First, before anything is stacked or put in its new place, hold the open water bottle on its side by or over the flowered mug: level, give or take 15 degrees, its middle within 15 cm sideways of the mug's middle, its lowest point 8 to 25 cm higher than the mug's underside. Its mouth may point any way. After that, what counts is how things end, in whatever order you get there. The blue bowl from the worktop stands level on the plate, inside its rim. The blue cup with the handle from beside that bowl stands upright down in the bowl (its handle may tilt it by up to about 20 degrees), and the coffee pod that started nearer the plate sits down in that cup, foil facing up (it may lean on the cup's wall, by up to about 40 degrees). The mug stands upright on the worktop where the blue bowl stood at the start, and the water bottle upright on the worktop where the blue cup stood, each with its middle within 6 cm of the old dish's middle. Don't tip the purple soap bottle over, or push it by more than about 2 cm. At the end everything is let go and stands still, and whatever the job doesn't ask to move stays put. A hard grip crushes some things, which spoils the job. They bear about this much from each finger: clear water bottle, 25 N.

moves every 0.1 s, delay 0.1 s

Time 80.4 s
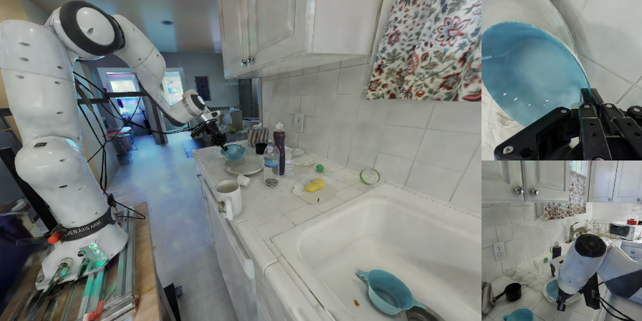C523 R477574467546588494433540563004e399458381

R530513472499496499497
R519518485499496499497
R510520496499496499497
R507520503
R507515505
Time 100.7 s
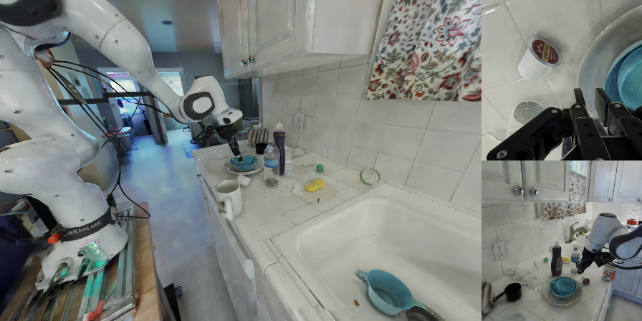C523 R495570419532594506493497600018e389450362

R483501480498527493500
R482501478497529493500
R480501475496531493500
R483501480497525495500
R486501485498518496500
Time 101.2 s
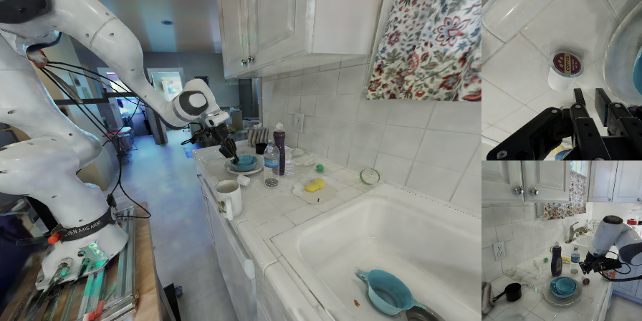C523 R491569412539591489528499596018e383449362

R491501490498510498500
R493503494499505499500
R495504496
R495504498
R495504498
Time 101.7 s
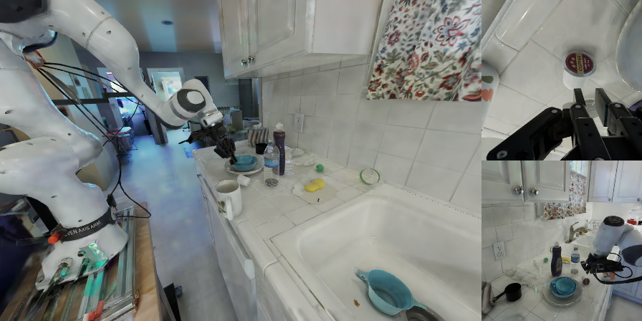C523 R489569409540590483541499591018e381449362

R495504499
R496504499
R497502500
hold
hold
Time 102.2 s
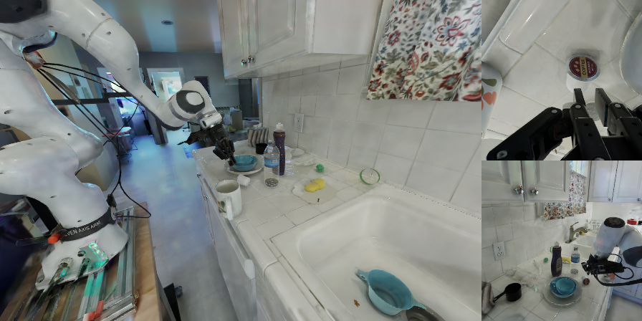C523 R487570409540590482541500591018e380449363

hold
hold
hold
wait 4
R501501501500499500540
R501501500500499500540
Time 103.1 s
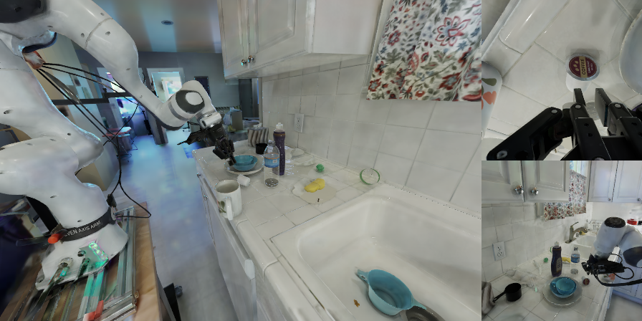C523 R487569409540590482541500591019e380449363

R500501500500500500540
R500501500500500500536
R501501500500500500528
R501501500500500500519
R501501500500500500511
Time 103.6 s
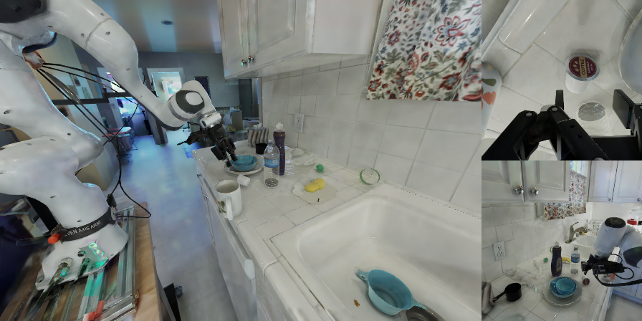C523 R488569409540590482540500591058e380449363

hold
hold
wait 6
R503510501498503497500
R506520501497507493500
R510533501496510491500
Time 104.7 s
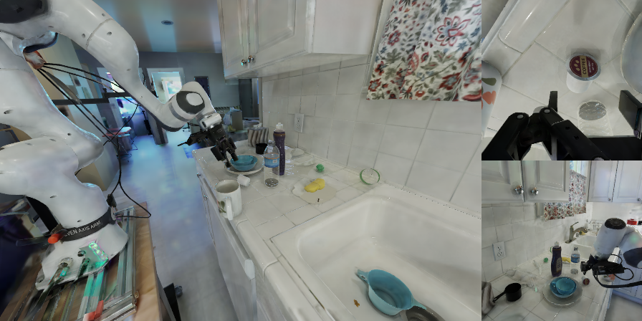C523 R488571408542589481541500591065e382449363

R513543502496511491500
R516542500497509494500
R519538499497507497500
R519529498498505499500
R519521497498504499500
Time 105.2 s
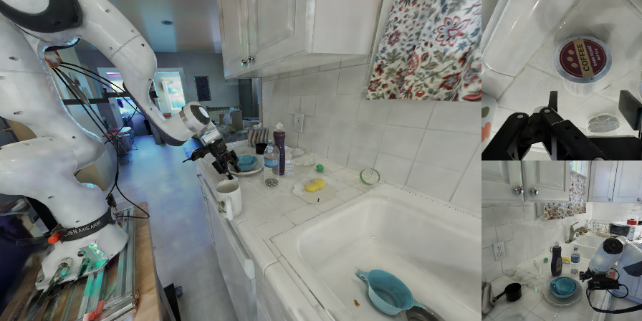C523 R490585408548584474549499587065e396452363

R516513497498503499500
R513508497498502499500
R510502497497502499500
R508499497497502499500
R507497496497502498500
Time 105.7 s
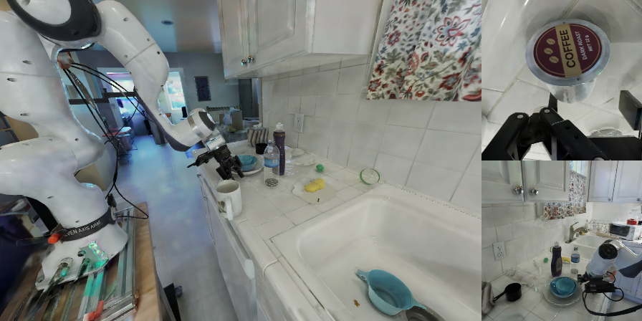C523 R493591408547584474550498587065e405455363

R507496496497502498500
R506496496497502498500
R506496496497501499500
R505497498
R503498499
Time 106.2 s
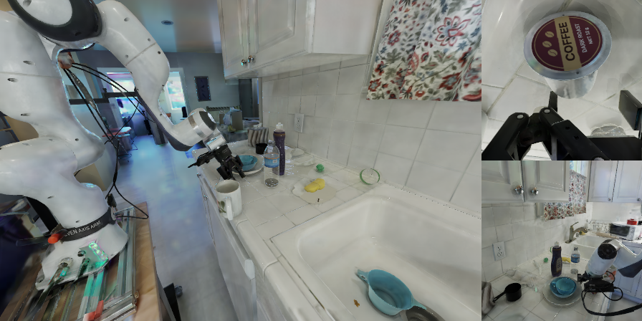C523 R494591407548584473551499586065e405455363

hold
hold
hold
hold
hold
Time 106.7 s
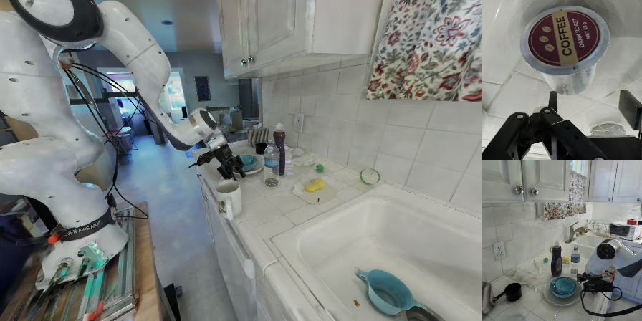C523 R495590407548583472551500586065e405455363

R499491499
R499482499
R492470499499499499500
R484459499499498498500
R465464505498494495500
R446474508497491493500
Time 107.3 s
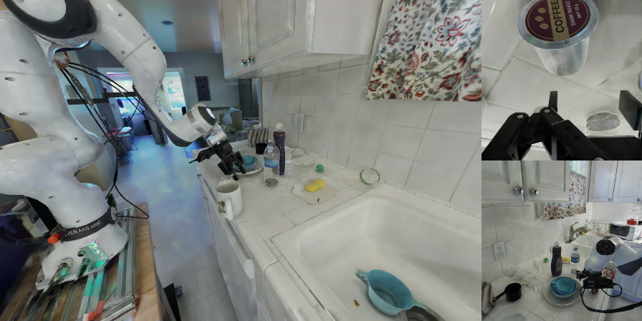C523 R495584408549582472550500587065e400454363

R432487510496489492500
R428494509497489491500
R445502503498492492500
R464507497499494492500
R485514492500497495500
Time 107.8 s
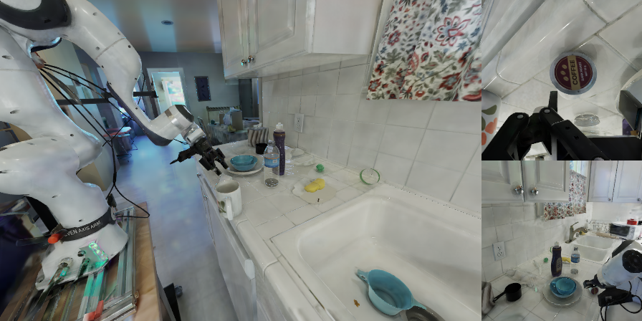C523 R475581415559576474538502593065e384450366

R499521490501499497500
R505523491
R507524491
R506520494
R505515497
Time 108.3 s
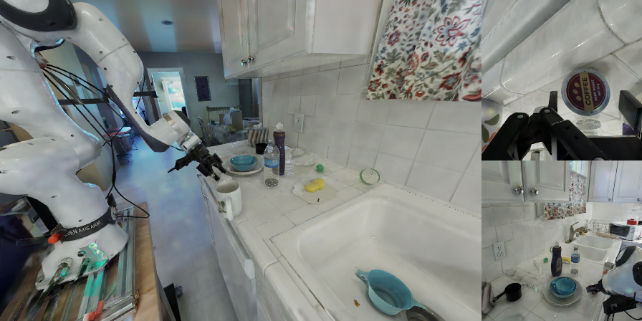C523 R474587412563574476535501594065e387451366

R504510499
R502506499
R501504499
R501503498
R501502498
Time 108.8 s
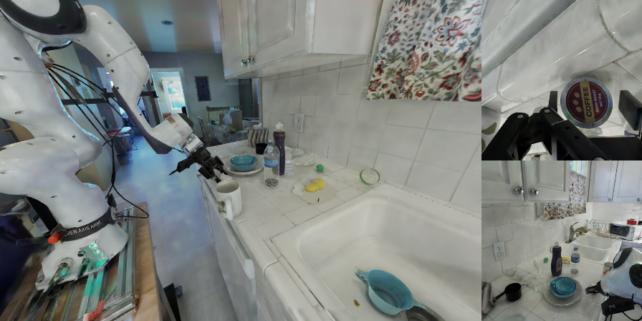C523 R475589412562574476535501594065e391451366

R500502497
R500502498
R499502499
R498501500
R498501501
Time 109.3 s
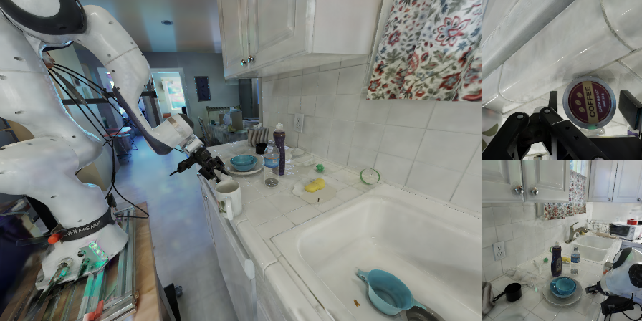C523 R476590411562574475536500593065e392451366

hold
hold
hold
hold
hold
R499500499500500500466
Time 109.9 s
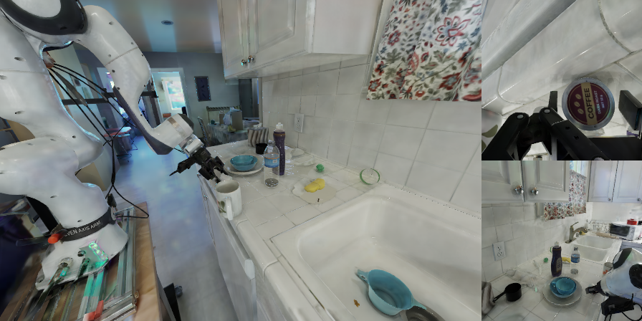C523 R475590412563574476536500593065e392451366

R499500499500500500466
R499500499500500500468
R499500499500500500477
R499498499500500500480
R499495499500500500480
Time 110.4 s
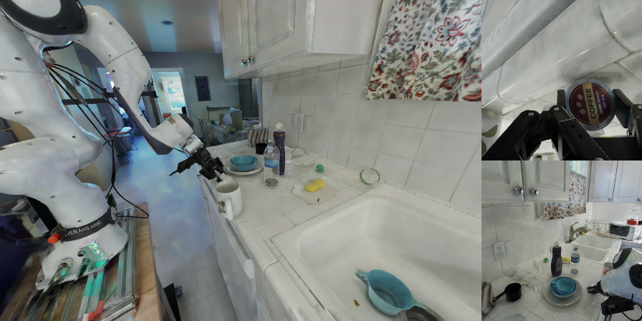C523 R475590412563574476536500593051e391451366

R499479499500500500480
R499463499
R500448501500499502490
R501437502501499503490
R505437510504498510490
R508442518507498518490
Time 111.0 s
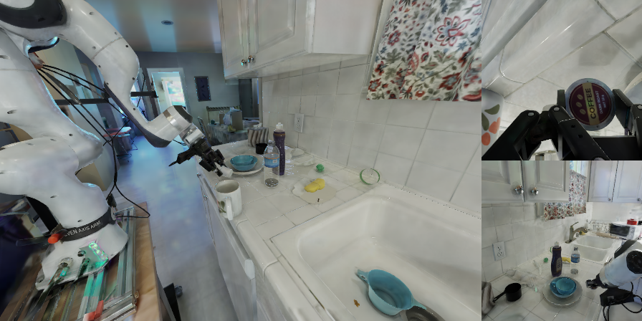C523 R476579413559577475538500592051e382450365

R514453531512497528490
R520462542515496535490
R525477548516496540490
R526490554516496544490
R526505560517496546490
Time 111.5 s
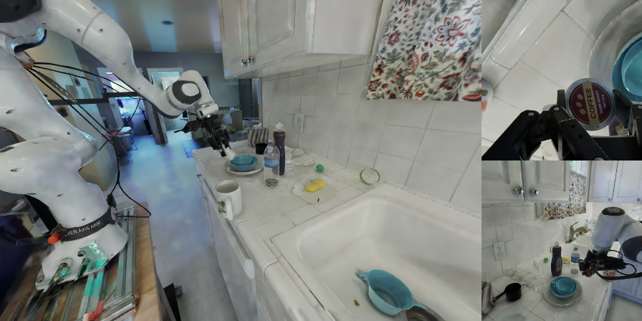C523 R482562422529595489539499592051e379450362

R528513564518496547490
R527518561517496543490
R526518557516496539490
R521514546514496530490
R516508538511496523490
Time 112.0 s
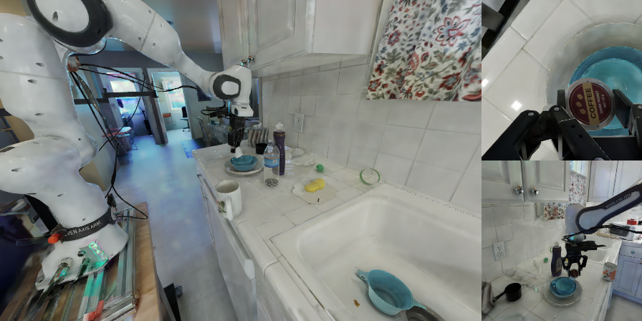C523 R490566437481598506539502592051e409458368

R509501528508496515490
R503494521506497509490
R498491516505497506490
R495490513505497504490
R493491512504497504490
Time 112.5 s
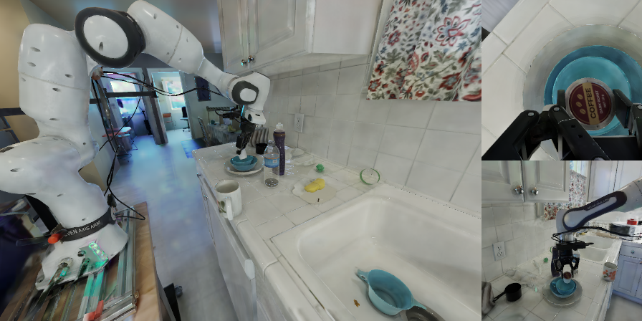C523 R495569442468594511539502592051e422466370

R493492511504497504490
R495494509503497503490
R498497506502498502490
R500500502
R501502500
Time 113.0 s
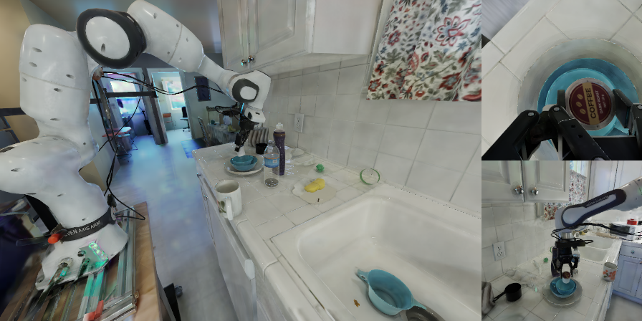C523 R493566446465593513536500593051e423467371

R501502498
R501501499
hold
hold
hold
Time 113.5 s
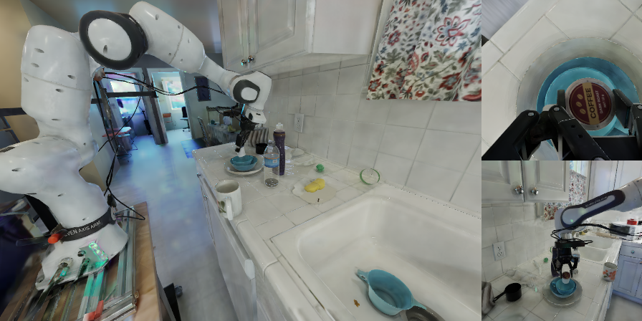C523 R493567446464593513536500593051e423468371

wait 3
R500508499
R499516500
R499529501
R500541503
R501542503
R502538502
R503528501501500497490
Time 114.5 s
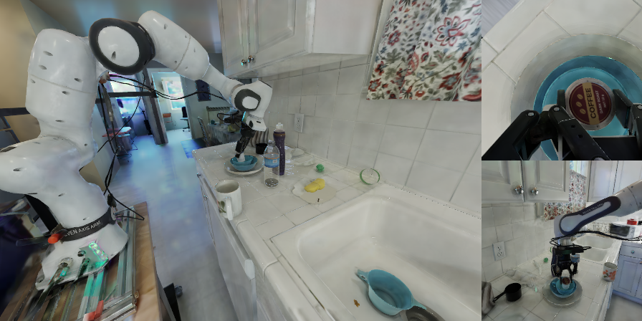C523 R492576446462592513536502593051e426470372

R503518500501500496490
R503510500501500496490
R503506499500500496490
R502505499500500496490
R502505499500500496490
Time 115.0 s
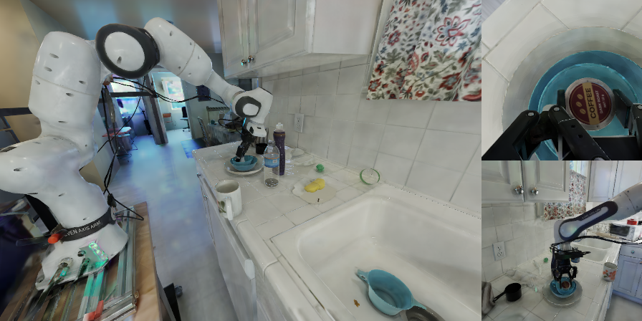C523 R493581446462592513536501593051e428472373

R502505499500500496490
R501504498
R500502497
R500500497
R500500497
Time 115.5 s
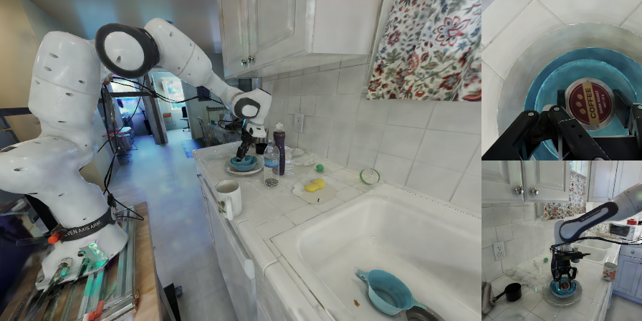C523 R493582447464592514537500593051e428472373

R500500497
R500500497
hold
hold
hold
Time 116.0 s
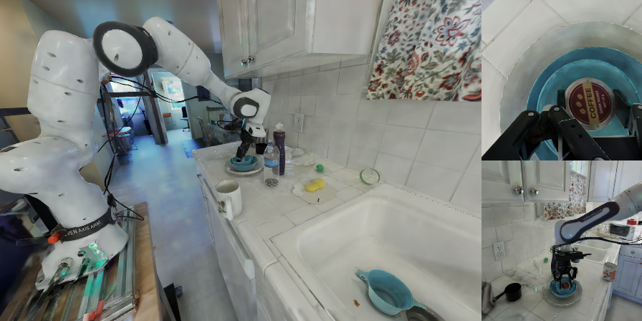C523 R493582446465593513536500593051e427471373

hold
R500500500500500501514
R500500500500500501507
R500500500500500501507
hold
hold
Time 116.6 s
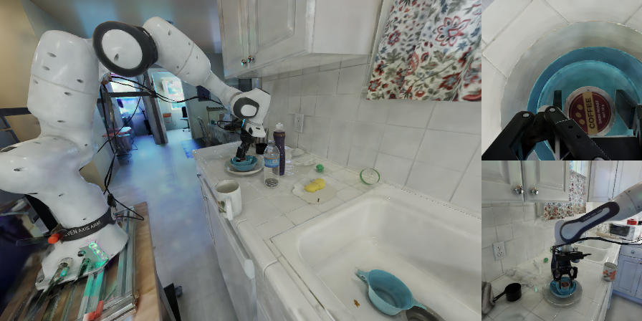C523 R493582446465593513536500593057e427471373

hold
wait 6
R501488501
R504476500
R508461492500497494500
R511450482500495487500
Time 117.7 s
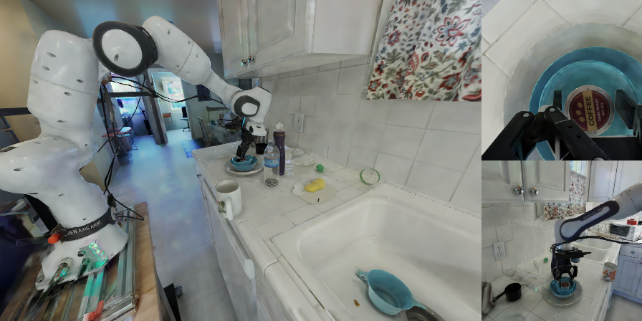C523 R494580446465593513536500593057e426470372

R512450464499489475500
R510455449498485465500
R508463437498482457500
R504468430498480453500
R501470425497480452500
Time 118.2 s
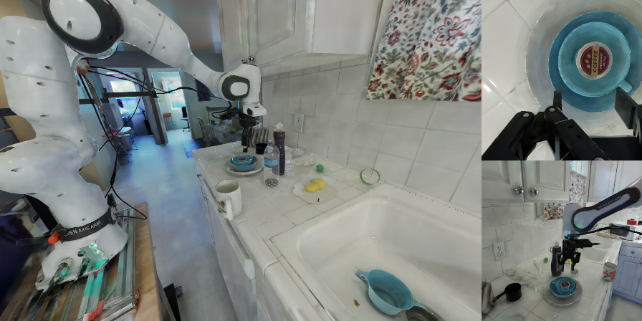C523 R504563435497599510519491598057e411459367

R499470423497480452500
R498470425497480452500
R498469427498479452500
R496472435498481457500
R495474444498483462500
